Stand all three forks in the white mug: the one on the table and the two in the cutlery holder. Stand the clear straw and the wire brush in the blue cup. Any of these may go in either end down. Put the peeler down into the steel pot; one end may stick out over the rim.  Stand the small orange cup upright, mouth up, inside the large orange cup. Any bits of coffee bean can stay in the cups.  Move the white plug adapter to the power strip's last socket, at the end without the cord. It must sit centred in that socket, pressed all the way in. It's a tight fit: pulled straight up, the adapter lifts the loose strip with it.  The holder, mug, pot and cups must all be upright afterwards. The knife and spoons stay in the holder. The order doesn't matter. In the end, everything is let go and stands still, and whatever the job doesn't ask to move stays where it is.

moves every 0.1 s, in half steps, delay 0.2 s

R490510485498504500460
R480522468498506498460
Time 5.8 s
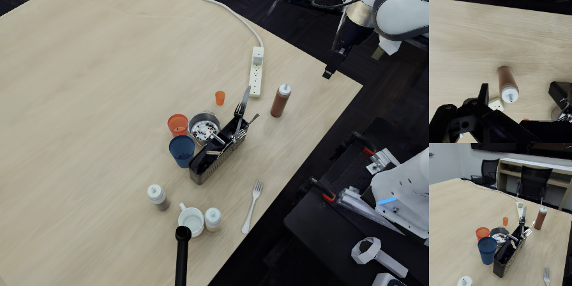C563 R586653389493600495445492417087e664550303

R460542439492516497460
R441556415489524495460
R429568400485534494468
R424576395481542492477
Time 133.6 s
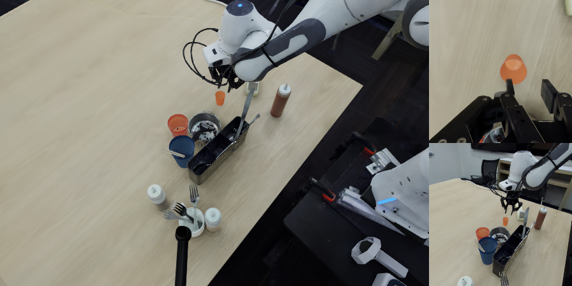C563 R511704412492600504591509459036e602575360

R504498499
hold
hold
hold
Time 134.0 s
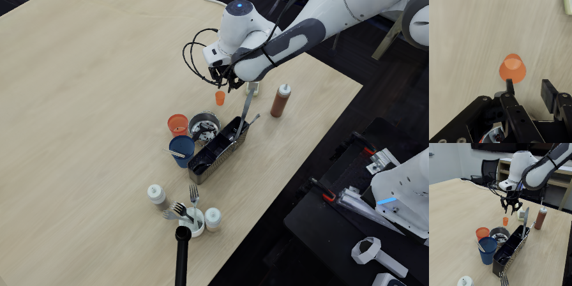C563 R511704412492600503591508459036e602575360

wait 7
R500514502500500500488
R498530502500500500488
R498550502500500500490
R496568502
R494572503
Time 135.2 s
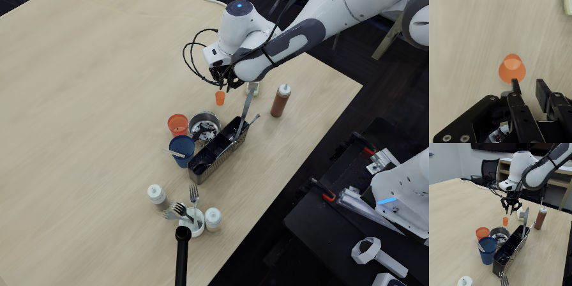C563 R512705411493600503591508459024e602575360

R491570505
R487558506
R485546506503502506500
R483532506505502505500
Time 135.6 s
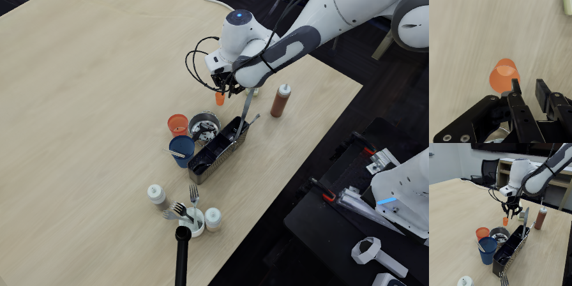C563 R514712411494600502591506460024e600578362

R483522506504502503500
R485516506
R485512506
R485514506
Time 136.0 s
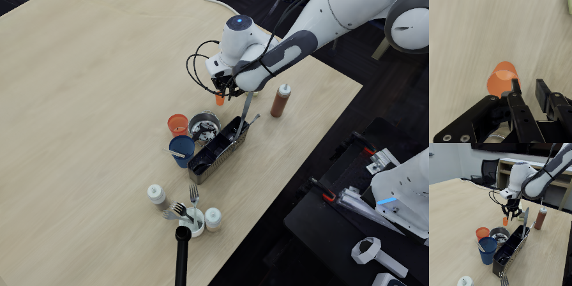C563 R514716411494600502591506460024e599580363

R487514506
R488514504
R490512503
R494506503
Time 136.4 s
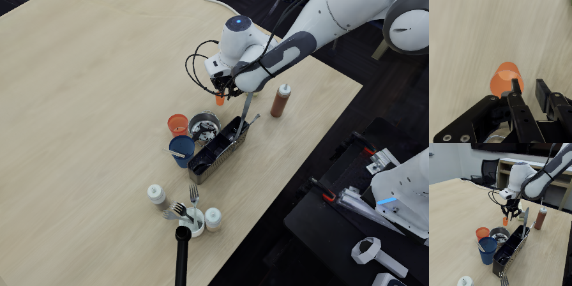C563 R513716411493600503591507460024e598581363

hold
hold
hold
hold
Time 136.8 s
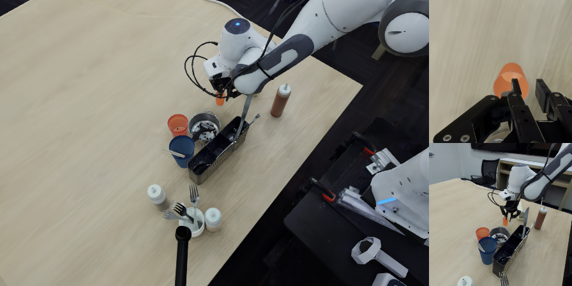C563 R512718412493600504591508459024e597582363

hold
R502498498
R502498498
R502498498
R502498498
R502498498
R502498498
R502498498
R502498498
R502498498
R502498498
R502498498
R502498498500500500476
R502498498500500500476
R502498498500500500479
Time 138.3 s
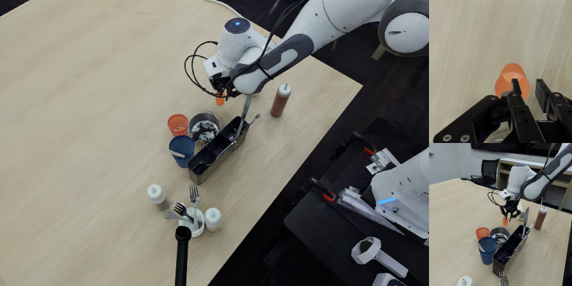C563 R511718412493600504591508459022e597582363

R502498498500500500489
R504498498500500500494
R504498498500500500494
R504498498500500500494
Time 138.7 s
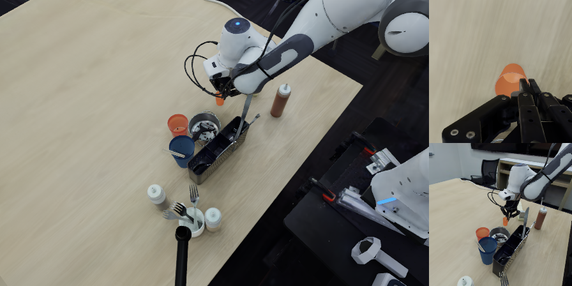C563 R511717412493600504591508459005e597582363

R504498498
R504500498
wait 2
R500478500
R500458500
R489436489
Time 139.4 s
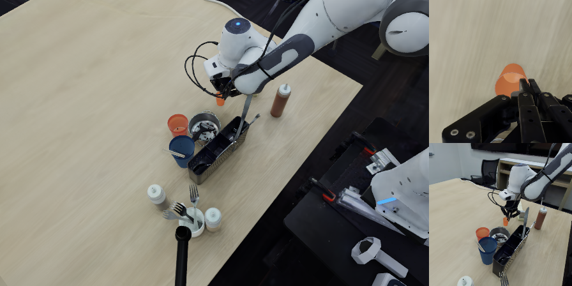C563 R512717411493600504591508459005e598581363

R481422478
R451418446
R425418419
R396420396
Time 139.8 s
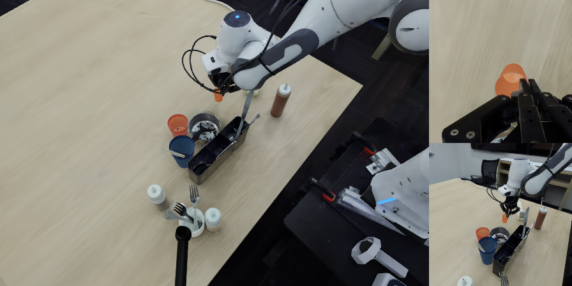C563 R508707410492599505591510460005e599577359

R376422385
R369424388
R370426396
R382438414
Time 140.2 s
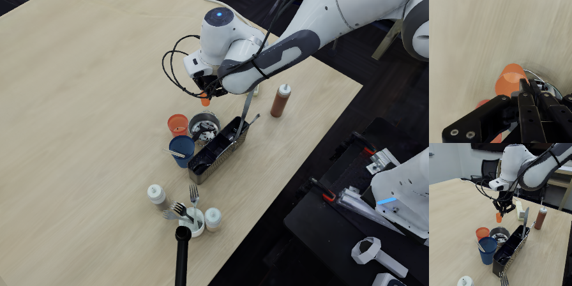C563 R493695392492600505591510460005e596574352

R392450429
R413488451
R427520467
R448552486
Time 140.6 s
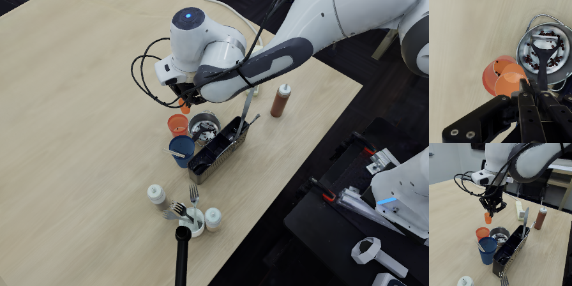C563 R480684379492599506591510460005e592574346

R464568501
R473558509
R475540513
R473522513
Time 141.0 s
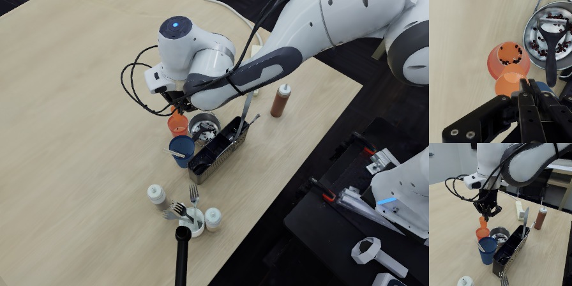C563 R476688374493600504591508460005e588578346

R473512513
R475510511
R477512511
R479512511
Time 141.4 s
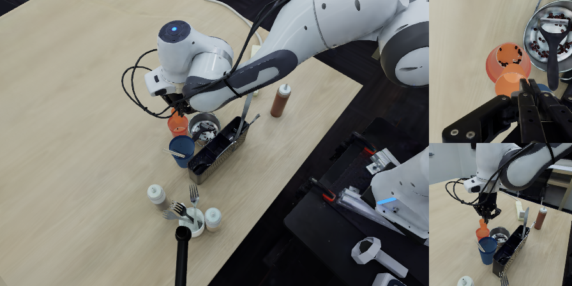C563 R475690375493600504591508459005e587581346

R485510508
R489506505
R494500501
R500496500
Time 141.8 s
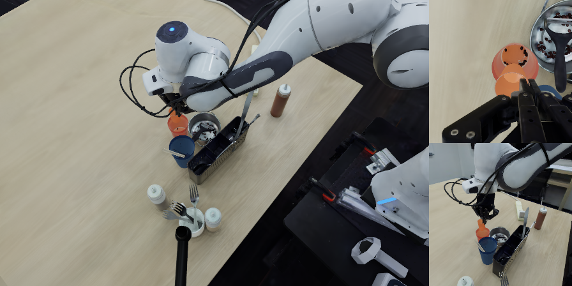C563 R473692376492600504591508459005e586582347

R504494499
R506496499
R508496499
R508498499
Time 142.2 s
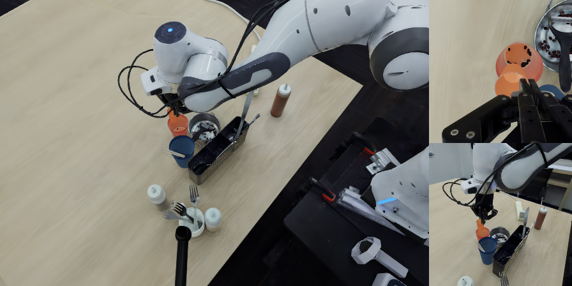C563 R471692376492600504591509459005e585583347

R508498499
R508496499
R506496499
R506496499
R506496499
R504496499
R504496499
R504498499
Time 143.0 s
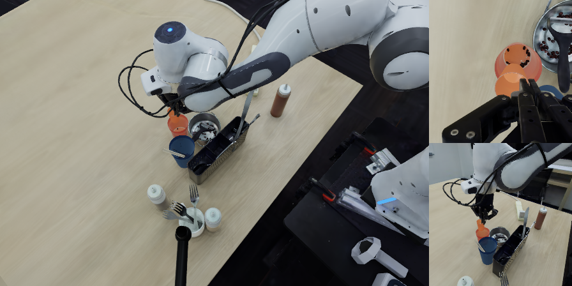C563 R472692376493600504591508459005e585583347

R504500498
R504502498
R504502498
R504502498
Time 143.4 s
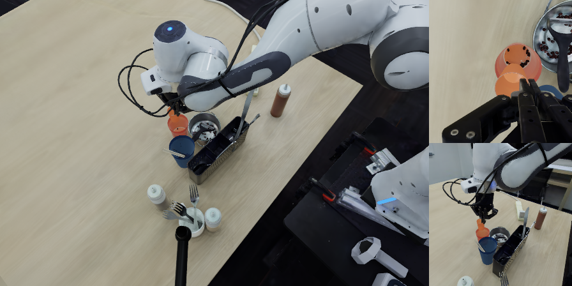C563 R472692376493600504591508459005e585583347

hold
hold
hold
hold
hold
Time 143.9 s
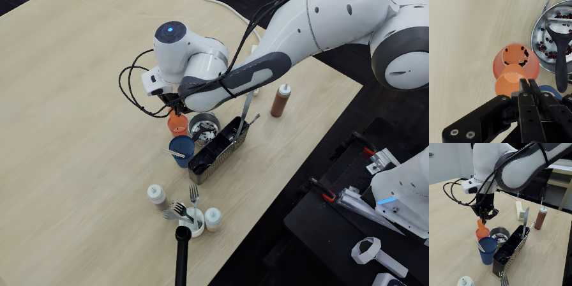C563 R473692376493600504591508459005e585583347

hold
R492520503
R489538505
R486560504
R482578504
R480590503
R480594503
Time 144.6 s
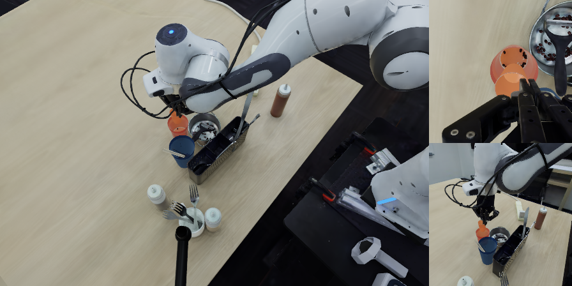C563 R474696376494600504591507459005e584585347

R480590503
R482584502
R484570502
R484558500
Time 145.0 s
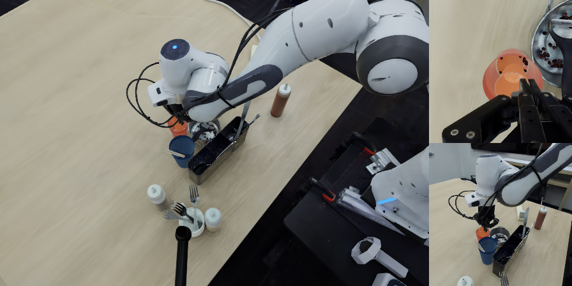C563 R474708376494600503591507459005e582589349

R484540500
R482526502
R482516502
R482512502
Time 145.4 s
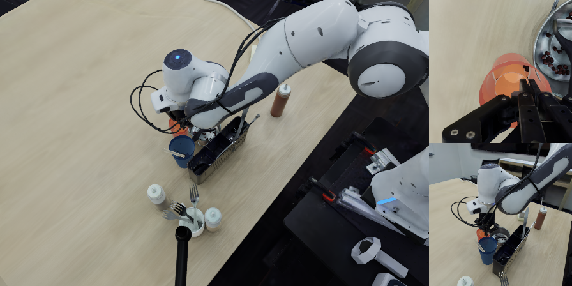C563 R474714376494600503591507460005e580592349

R482512502
R482512502
R484512502
R486512502
R488508504
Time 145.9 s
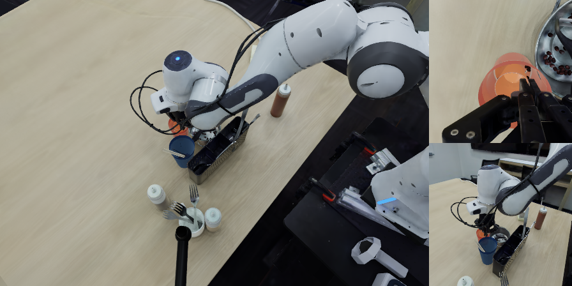C563 R474714376493600503591508460005e580593349

R490504503
R494500503
hold
hold
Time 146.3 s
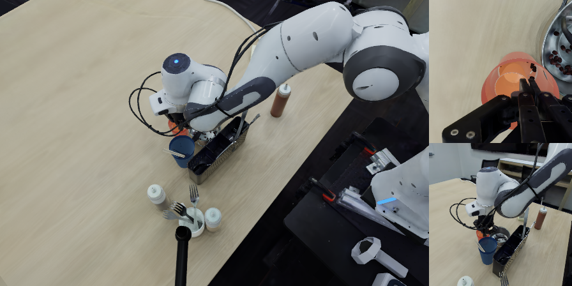C563 R472716376493600504591508459005e579595349

R504498499
R504498499
R504498499
R504498499
R504498499
R504498499
R504498499
R504498499
R504498499
R504498499
R504498499
R504498499
R504498499500500498514
R504498499500500498507
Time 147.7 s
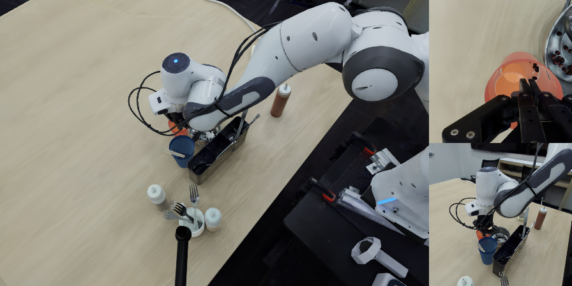C563 R472716376492600504591509459005e579595349

R502498500500500500506
hold
hold
hold
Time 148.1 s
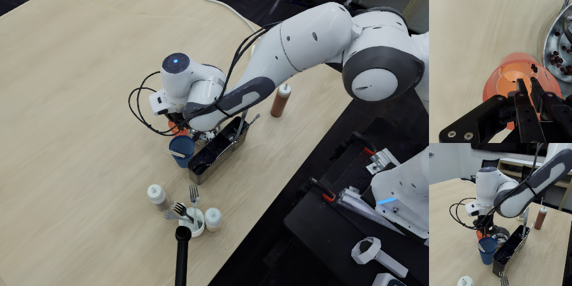C563 R472716376493600504591508459012e579595349

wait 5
R504484498
R504468498
R508444497
R513424494
R515412492
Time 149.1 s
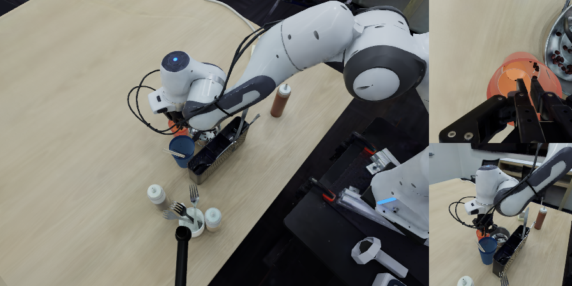C563 R471713377492600505591509459012e579594349

R517406490
R516434486
R514464484494500499500
R514492482494500499500
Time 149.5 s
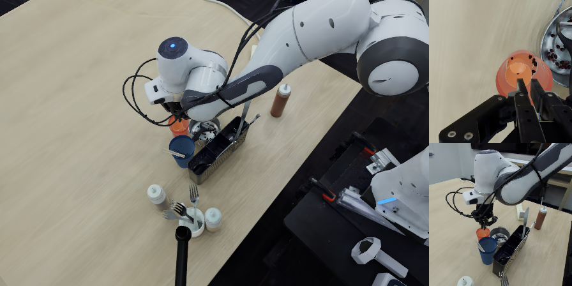C563 R472701378492599507591510459012e582588348

R510506483492500499500
R508508485492500499500
R504506485492500499500
R503502490494500501500
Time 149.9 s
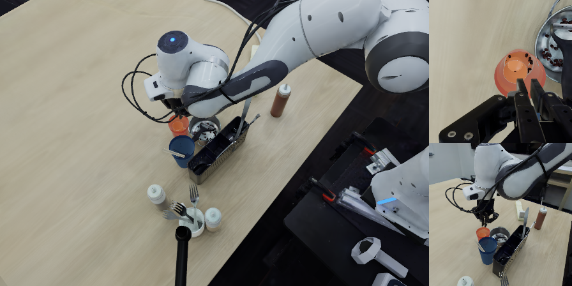C563 R473698377493600507591509459012e584585347

R501500494
hold
hold
hold
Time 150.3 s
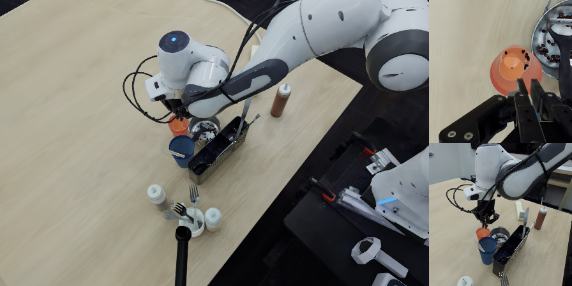C563 R473698376493600504591508459012e584585347

R506484497500498500540
R514470496500500500540
R529442492500500500540
R543422488502500498540
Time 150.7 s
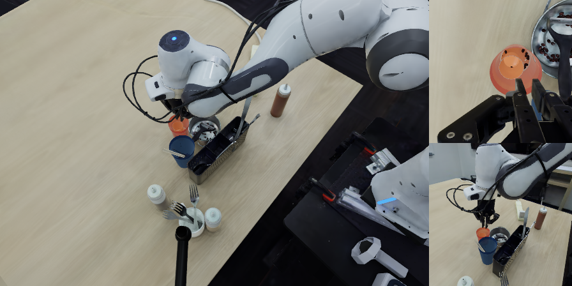C563 R473698376492600504591508459019e585584347

R551412485502500498540
R553412485502500498537
R547430488502500498528
R541446491500500498519
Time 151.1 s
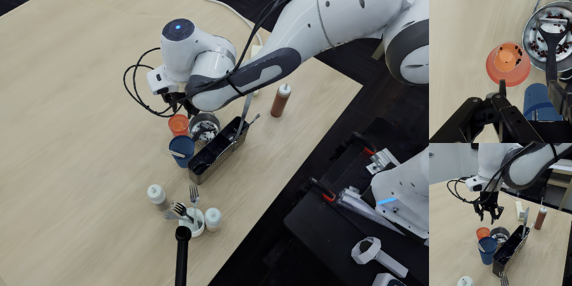C563 R477688374492600504591509459056e589578346

R528470494500500498510
R518488498
R510498501
R504502499
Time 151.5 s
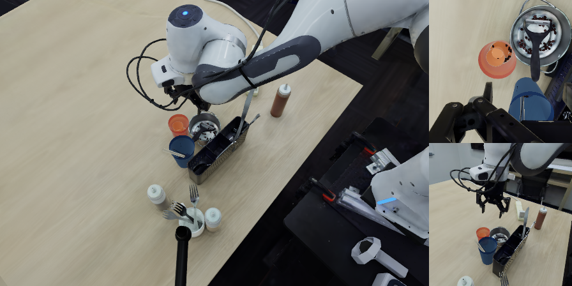C563 R482679373493600504591508459079e595571343

hold
hold
hold
hold
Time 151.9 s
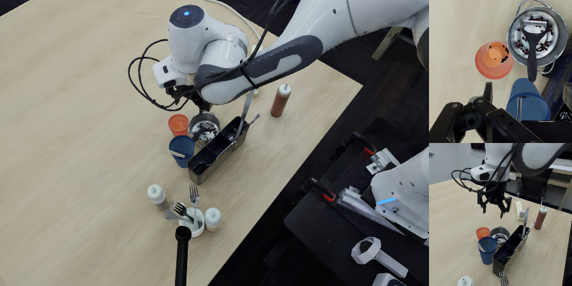C563 R483680372493600503591508460079e595570343

hold
hold
hold
hold
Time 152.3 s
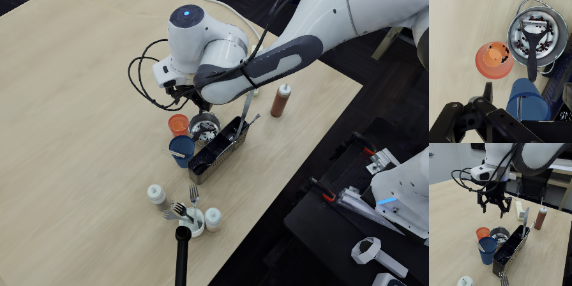C563 R483679373493600504591508460079e595570343

hold
hold
hold
hold
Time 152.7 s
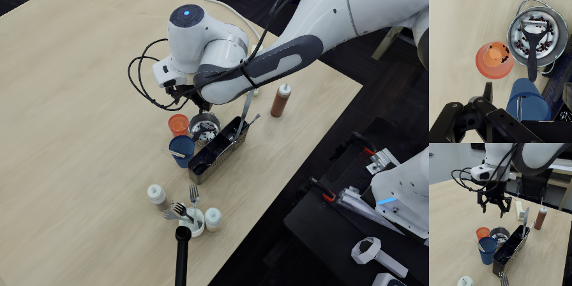C563 R483679373493600504591508460079e595570343

hold
hold
hold
hold
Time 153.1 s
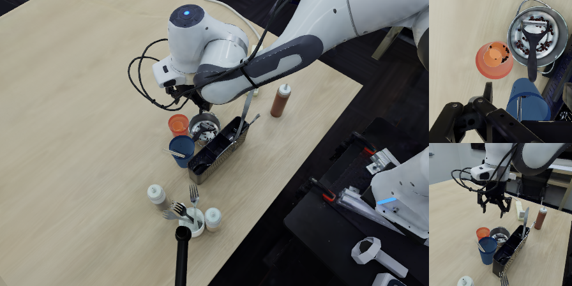C563 R483679373493600504591508460079e595570343

done
